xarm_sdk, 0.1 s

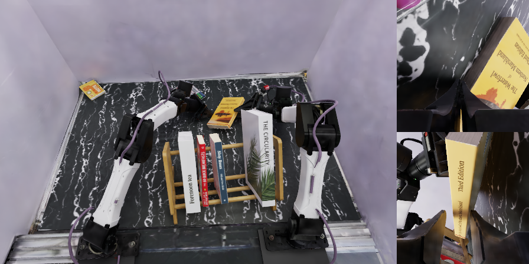R 489 -176 64, 39 89 -25, -11 -22 -97, 28. L 531 -67 11, 39 -67 -64, 30 -56 77, 0. Camera -119 4 830, 56 -1 -83, -4 -100 -2
right.set_servo_cartesian([489.4, -175.6, 63.7, -104.4, 0.8, -23.8])
right.set_gripper_position(257)
left.set_servo_cartesian([531.2, -66.5, 10.7, 129.6, -0.9, 29.6])
left.set_gripper_position(0)

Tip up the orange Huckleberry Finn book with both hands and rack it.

right.set_servo_cartesian([497.8, -161.6, 63.1, -105.2, 0.6, -25.5])
right.set_gripper_position(361)
left.set_servo_cartesian([513.3, -87.6, -1.4, 130.3, -0.1, 27.7])
